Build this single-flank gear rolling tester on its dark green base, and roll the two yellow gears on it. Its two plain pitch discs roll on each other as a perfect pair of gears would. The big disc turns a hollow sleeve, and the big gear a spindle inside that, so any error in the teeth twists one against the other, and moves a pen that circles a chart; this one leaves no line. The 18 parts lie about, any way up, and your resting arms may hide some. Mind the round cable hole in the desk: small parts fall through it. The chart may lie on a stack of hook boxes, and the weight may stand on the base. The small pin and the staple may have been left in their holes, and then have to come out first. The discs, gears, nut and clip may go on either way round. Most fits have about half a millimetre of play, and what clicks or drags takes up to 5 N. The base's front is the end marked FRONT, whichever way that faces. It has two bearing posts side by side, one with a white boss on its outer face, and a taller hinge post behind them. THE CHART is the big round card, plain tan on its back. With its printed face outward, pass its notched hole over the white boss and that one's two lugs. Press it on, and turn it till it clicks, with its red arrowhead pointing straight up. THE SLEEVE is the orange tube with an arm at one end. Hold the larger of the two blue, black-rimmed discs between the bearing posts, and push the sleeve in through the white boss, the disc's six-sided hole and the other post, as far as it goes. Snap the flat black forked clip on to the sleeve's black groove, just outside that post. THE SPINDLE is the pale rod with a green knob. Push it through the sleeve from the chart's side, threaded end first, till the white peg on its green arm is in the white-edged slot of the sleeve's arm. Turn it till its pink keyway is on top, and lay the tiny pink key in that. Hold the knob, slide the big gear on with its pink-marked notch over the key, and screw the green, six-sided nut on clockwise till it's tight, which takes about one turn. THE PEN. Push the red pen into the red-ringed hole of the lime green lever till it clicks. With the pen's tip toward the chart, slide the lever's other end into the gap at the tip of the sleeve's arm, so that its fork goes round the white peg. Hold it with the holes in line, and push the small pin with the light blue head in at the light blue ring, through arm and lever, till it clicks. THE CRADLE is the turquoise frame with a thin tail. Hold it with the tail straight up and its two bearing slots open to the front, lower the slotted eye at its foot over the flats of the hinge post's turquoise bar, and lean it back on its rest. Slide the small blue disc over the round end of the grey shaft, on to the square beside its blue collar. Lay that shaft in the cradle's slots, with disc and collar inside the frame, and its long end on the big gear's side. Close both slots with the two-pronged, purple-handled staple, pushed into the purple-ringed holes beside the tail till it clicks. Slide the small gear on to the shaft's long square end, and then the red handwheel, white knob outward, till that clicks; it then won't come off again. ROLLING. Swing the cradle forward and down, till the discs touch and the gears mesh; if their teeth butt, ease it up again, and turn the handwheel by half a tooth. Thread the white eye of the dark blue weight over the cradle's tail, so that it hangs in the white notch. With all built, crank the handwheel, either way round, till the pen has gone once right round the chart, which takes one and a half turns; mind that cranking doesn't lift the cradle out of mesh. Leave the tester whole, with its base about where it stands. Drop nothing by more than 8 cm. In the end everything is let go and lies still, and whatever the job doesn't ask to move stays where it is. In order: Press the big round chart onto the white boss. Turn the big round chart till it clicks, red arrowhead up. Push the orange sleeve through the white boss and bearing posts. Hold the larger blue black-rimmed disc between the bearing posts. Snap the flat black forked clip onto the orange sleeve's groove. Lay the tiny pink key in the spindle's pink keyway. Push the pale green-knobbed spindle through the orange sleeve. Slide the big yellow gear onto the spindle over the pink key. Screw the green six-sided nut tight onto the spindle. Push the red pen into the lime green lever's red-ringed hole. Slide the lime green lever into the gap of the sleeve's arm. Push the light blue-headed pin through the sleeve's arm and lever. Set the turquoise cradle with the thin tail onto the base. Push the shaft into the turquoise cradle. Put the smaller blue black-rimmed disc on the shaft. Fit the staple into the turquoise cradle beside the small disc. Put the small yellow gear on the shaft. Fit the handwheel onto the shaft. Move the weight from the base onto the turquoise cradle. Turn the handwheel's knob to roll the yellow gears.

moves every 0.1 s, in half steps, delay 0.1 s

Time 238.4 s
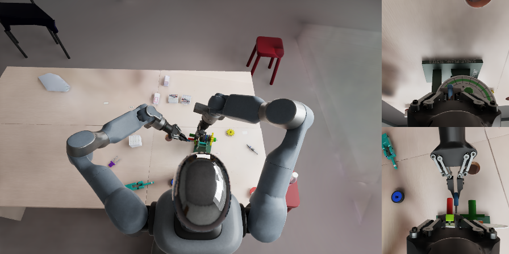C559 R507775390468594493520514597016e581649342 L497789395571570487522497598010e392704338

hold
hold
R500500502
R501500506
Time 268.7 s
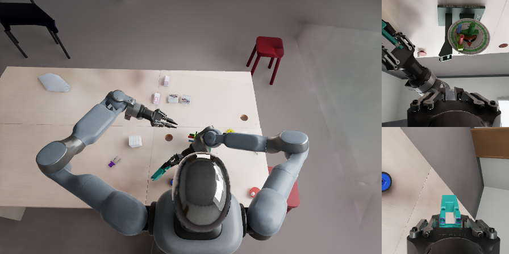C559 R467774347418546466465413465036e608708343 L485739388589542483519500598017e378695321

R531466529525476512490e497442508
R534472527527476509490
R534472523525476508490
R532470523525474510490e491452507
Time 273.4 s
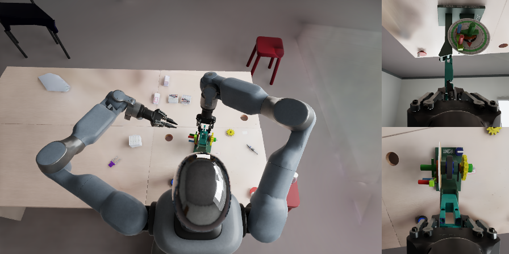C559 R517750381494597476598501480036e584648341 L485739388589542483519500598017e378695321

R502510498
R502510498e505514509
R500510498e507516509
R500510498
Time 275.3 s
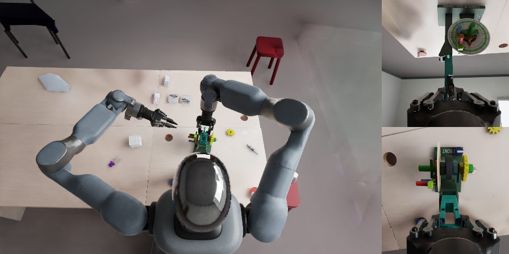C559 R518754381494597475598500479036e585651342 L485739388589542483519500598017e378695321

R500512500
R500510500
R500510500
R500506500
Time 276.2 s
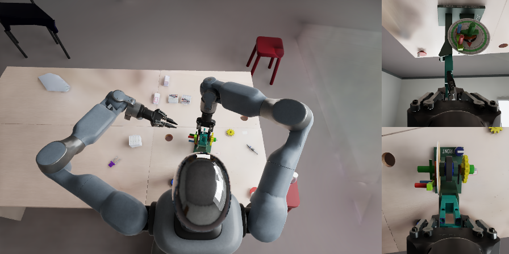C559 R518757381494597475598500479036e585653343 L485739388589542483519500598017e378695321

R498500482520498496490
R498502482516500497490
R497502484520502496490
R498502482520498496490
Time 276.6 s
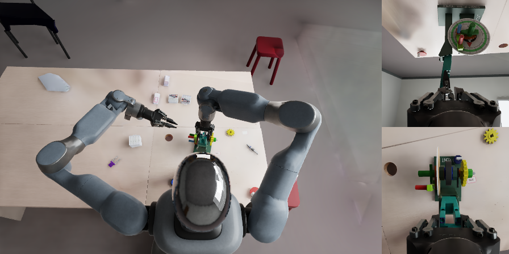C559 R517758379498600492597500478036e586647338 L485739388589542483519500598017e378695321

R498504482518498496490
R498504482518498496490
R497504484518498496490e480462474
R497504486514498497490e474462476
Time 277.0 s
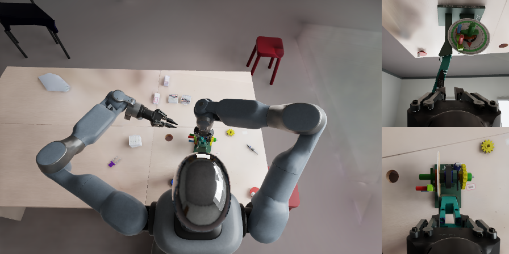C559 R516758377502600509598500478036e586641334 L485739388589542483519500598017e378695321

R499502490506498499490
R501500494
hold
hold
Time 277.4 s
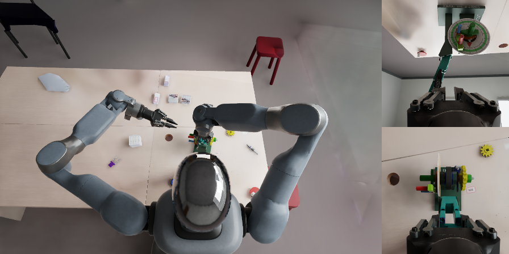C559 R516759376503599514598500479036e583637331 L485739388589542483519500598017e377695320

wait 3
R500500498500500500514 L496520480500492502540
R500500498500500500509 L492542459500482502540
R500500498500500500507 L489552441498478502538
R500480500e492480483 L496554435498480502519
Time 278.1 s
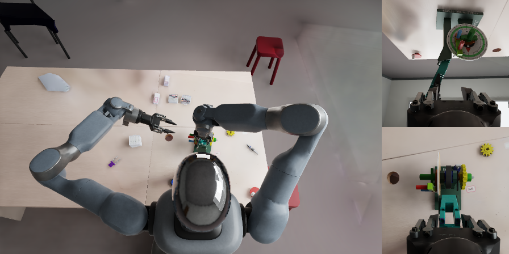C559 R516759375503599513598500479043e583636330 L483744385590543493508499600051e373696312

R498462496e492472473 L498550436498482502508
R500452500 L498550436498482502500
R512460501500508502491 L498550440498480502500
R520466506499516506491 L498552438498480502500
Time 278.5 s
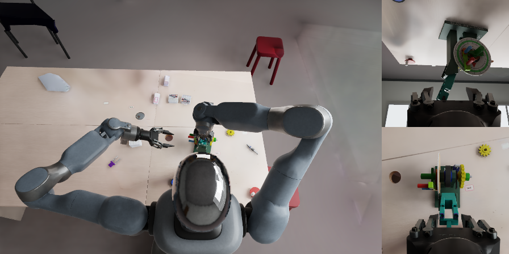C559 R516752373502599513598500478043e584633326 L481755375589544508492499600064e367698295

R527472509499520506493 L498552440498480502500
R537484509497522506500 L498550440498482502500
R537494509497524508500 L497552442498482502500
R539498512497524508500 L497552444496480500500
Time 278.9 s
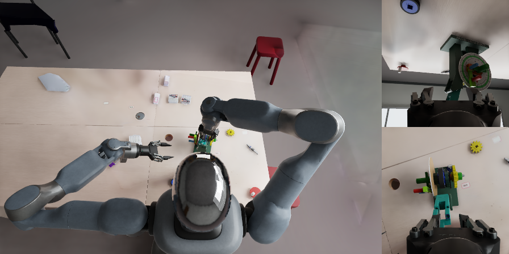C559 R522748374499599511593505465035e590633322 L478766365586546522476499597064e365698280

R537500509497524508500 L497554445496482500500
R537500509497524510500 L497554447498482502500
R537500507497524510500 L497554449498482502500
R537504507497524508500e532508481 L499556450498484500500
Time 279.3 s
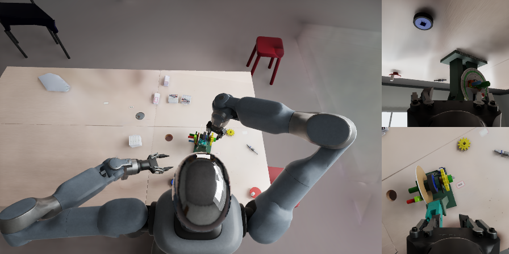C559 R529748376494599509586510449035e598635319 L477777356581547534462499592064e365697270

R537506507497524508500 L498560454498484500500
R537506507497524508500 L496562455496484502500e499488514
R537506509497524510500 L496562457496484502500e498492526
R535508507497524510500 L498562458498486502500
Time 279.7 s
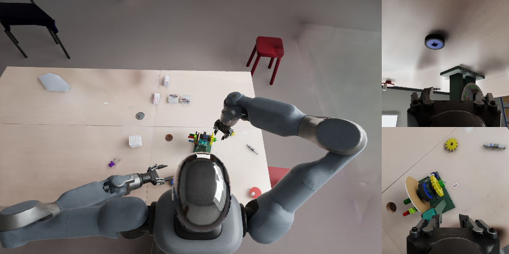C559 R536749377489599508575514435035e605637315 L475790348576548544450499587064e365695269

R537510507497524508500 L496564457498486502500
R537512507497522508500 L494566459496486500500
R537512507497524508500 L492568461496486502500
R537512509497524508500 L491568463498486502500
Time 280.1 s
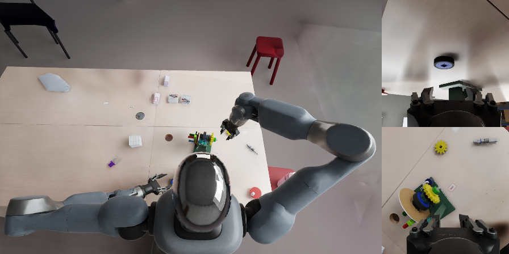C559 R542750379484598508564516425035e611641312 L475800342571549551442499582064e365697276

R543518510497528512500 L496540476498492500500
R551524513497534514500 L497518486
R557530513495536514500
R555530513495536512500
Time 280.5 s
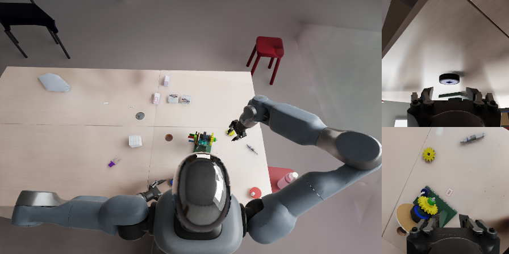C559 R552755380477597510543519412035e620647307 L474809337568550555437500578064e365702283

R557536513495538512500
R555540511495536514500e547554474
R557544511495536514500e545558474
R557546513495536514500
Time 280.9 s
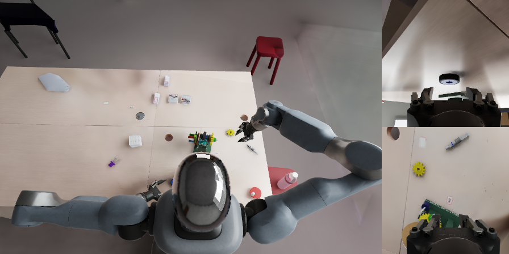C559 R563762383471595513517519403035e629656302 L474809337568550555437500578064e365702283

R555550511495534512500
R557554511495534512500
R536534505495522508500
R536536505495522508500
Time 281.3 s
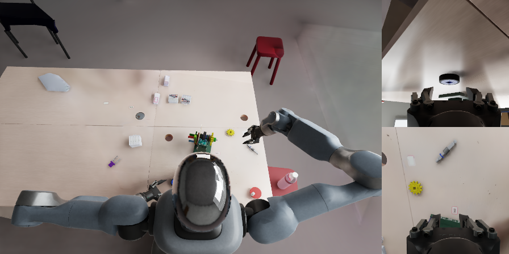C559 R573771385466592517493516401035e635665298 L474809337568550555437500578064e365702283

R543544512497528510500
R542542506495524508500
R538542504495522508500
R543548510497526510500
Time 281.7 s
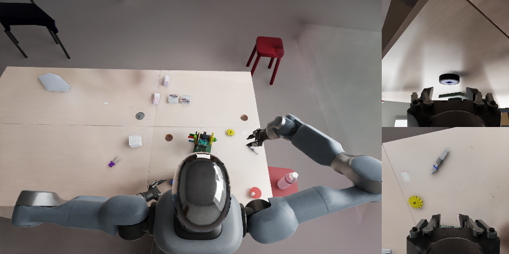C559 R579779386463590521476512404035e638671295 L474809337568550555437500578064e365702283

R542546504495522506500
R540546506495522506500
R543550510497528510500e511538491
R542548504495524508500e511536491
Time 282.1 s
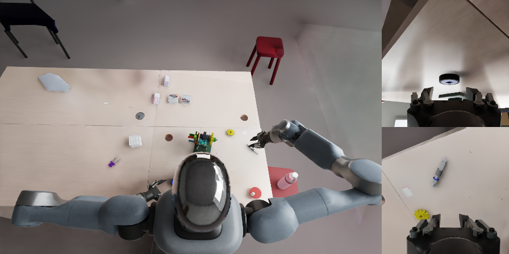C559 R585786388461589525462509408035e639675294 L474809337568550555437500578064e365702283

R540548504495522508500
R539544512497524508500
R544548506495522506500
R526528502498512504500
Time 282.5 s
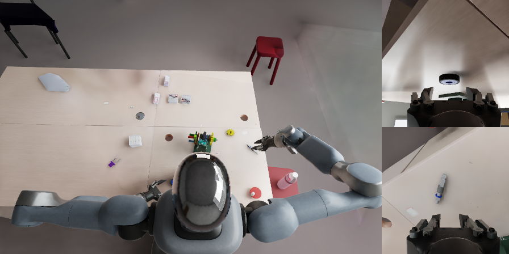C559 R593796389460587529446504416035e641681294 L474809337568550555437500578064e365702283

R520520504500510502500
R520522506500512504500
R522526502498512504500
R520522502498510502500
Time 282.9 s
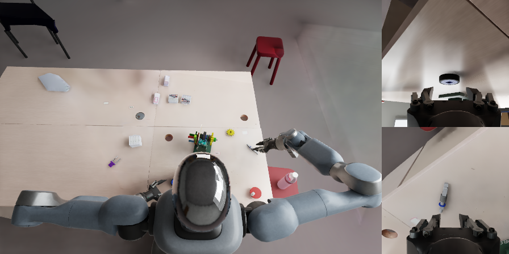C559 R597802390460586532438500421035e641683294 L474809337568550555437500578064e365702283

R516514503498506502500
R514512503500504502500
R512510503500504500500
R510512501498506500500
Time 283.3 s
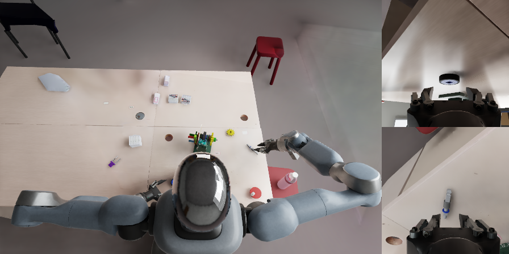C559 R599805390460585533435499424035e641684295 L474809337568550555437500578064e365702283

R510510503
R512512501500504500500
R510508503
R506504501
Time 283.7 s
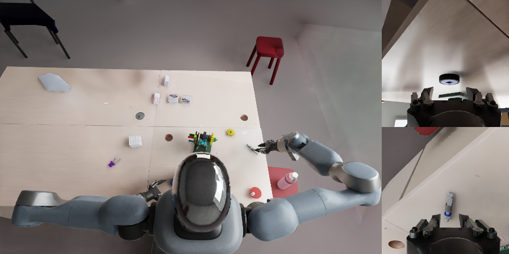C559 R601807391460585534433498426035e641685296 L474809337568550555437500578064e365702282

R504500500
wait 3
R504502498511506511500 L502498504495514510500
R507504495522510520500 L503496508490526519500
R507512485511506513500 L502484518497516510500
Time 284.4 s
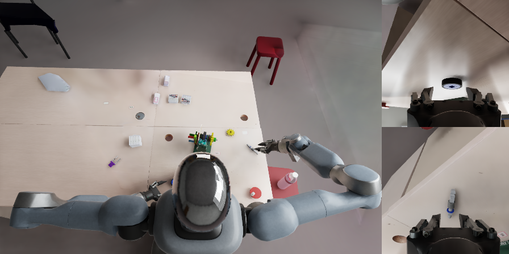C559 R601806392457580541431500428035e641687293 L473811336568556547443500582064e365701281

R503510486511506513500 L507484513497514508500
R500500498520506518500 L504494504491522515500
R509512487513506513500 L507486515497518512500
R507510491502504504500 L505488514497518512500
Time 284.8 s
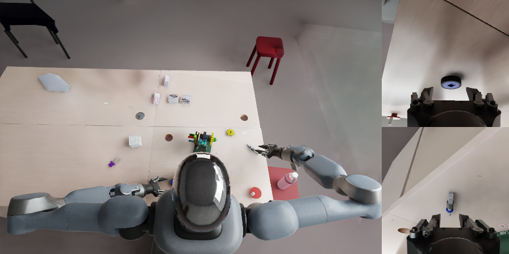C559 R602807390450570552428499431035e643691287 L474809338568564536455499589064e365698278

L505494507491524515500
L506486517495518510500
L503490510500508504500
hold
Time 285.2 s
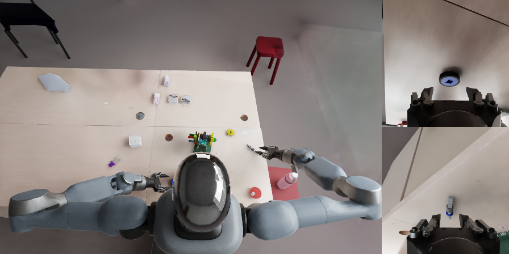C559 R602808389450569552427499432035e643691287 L474807339567571524467500594064e365699280

hold
hold
R493514505 L510516503500496500500
R489528509 L514528505500492500500
R489532505 L514532497498492500500
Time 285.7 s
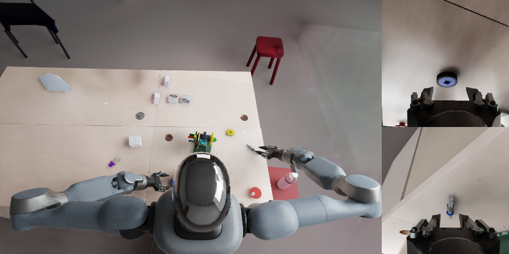C559 R601809390450568553427499432035e643691289 L475809341566571526465499594064e365700282

R493526505 L510526499
R493520505 L510520499
R493516505 L508516503500498500500
R496512504 L506512501
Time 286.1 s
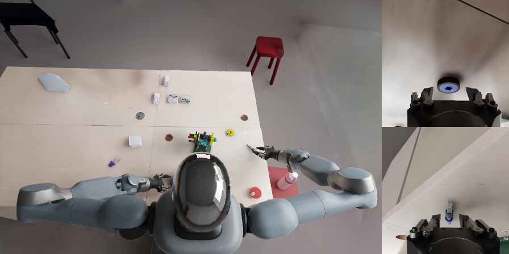C559 R599813391450569553427499432035e642691295 L478814341565571527462499593064e366703287

R497510506 L508510499
R495510508 L508510501
R495510506 L508510501
R495510506 L506510501
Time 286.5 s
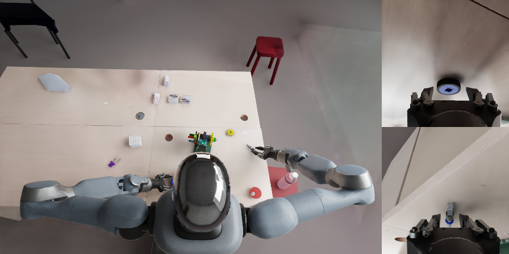C559 R598815393450569553427499432035e641692298 L479815342565571528462499592064e367705290

R498506504 L504506498
R500502502500500502465 L500504498498498500460
R500502500500500502465 L498502498498498500460
R500504498500498500477 L500502498500500500460
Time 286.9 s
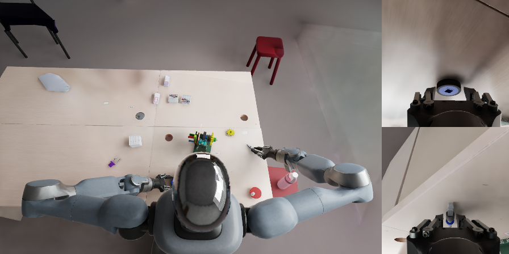C559 R598816394450568553426498432020e640692300 L480816342565571528461499592051e367705291

R500502498500498500486 L500502498500500500460
R500502498500498500486 L500502498500500500460
R500502498500500500486 L500502498498500500460
hold
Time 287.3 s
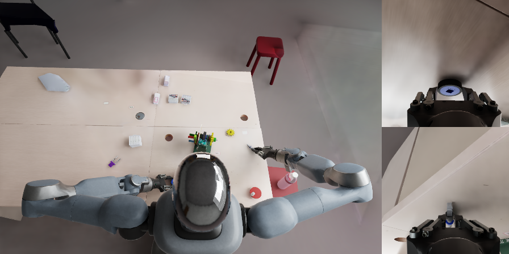C559 R598816394449568553427498432015e640692300 L480816342565571528461499592047e367705291

hold
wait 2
L500472500
L500442500498498500490
L506444505
